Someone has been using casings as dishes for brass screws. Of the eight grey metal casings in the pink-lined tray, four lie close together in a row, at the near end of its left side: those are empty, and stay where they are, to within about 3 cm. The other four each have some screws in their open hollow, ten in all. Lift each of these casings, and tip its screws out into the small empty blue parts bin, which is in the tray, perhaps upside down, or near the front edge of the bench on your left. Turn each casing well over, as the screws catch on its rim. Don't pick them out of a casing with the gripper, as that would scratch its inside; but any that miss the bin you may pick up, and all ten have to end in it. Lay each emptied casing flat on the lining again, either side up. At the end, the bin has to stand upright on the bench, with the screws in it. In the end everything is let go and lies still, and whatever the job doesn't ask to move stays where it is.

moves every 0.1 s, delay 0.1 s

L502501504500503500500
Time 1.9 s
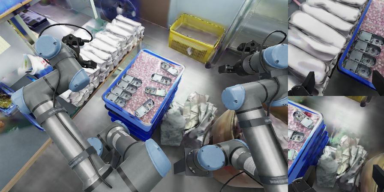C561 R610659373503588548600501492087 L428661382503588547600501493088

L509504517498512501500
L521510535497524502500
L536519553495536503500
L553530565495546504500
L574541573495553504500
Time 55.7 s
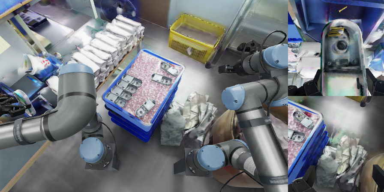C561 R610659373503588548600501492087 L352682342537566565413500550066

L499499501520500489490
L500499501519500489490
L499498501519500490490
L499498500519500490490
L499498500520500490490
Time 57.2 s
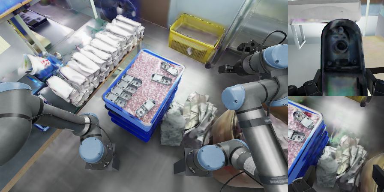C561 R610659373503588548600501492087 L352680342548476584413500549066

hold
hold
hold
L500491500493500504490
L500483500485500508490
L500476500480500511490
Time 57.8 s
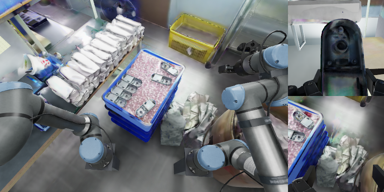C561 R610659373503588548600501492087 L352678342549484586413500549066

L500476500479500511490
L499476500480500511490
L499476500479500511490
L500477500480500511490
L501476500480501511490
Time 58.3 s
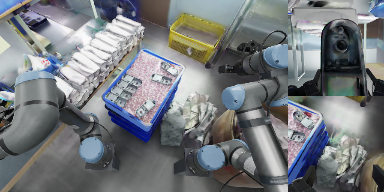C561 R610659373503588548600501492087 L352667342548521585413500549066

L500476499480500511490
L499476499479500510490
L500476499479500511490
L500476500480501511490
L500485500487500507490
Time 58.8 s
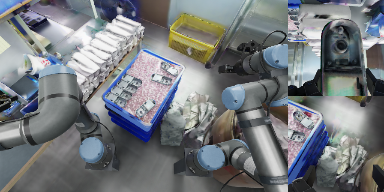C561 R610659373503588548600501492087 L352656342542554573413500550066

L500494500495500503490
L500500500
hold
hold
hold
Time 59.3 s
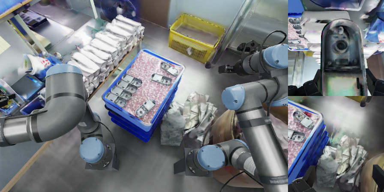C561 R610659373503588548600501492087 L352655342540559570413500550066

L503500503499501499490
L513500511497504498490
L528500521494509497490
L545499531491514497490
L560499536487518497490
L573499536484520497490
L583500532482523498490
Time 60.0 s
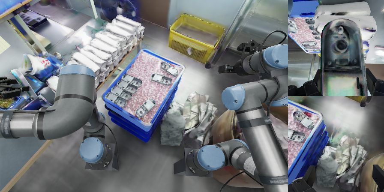C561 R610659373503588548600501492087 L373654354556566550426513566066

L590500525481524500490
L593499516480525503490
L593499505479525506490
L589498495480525508490
L582499485482524510490
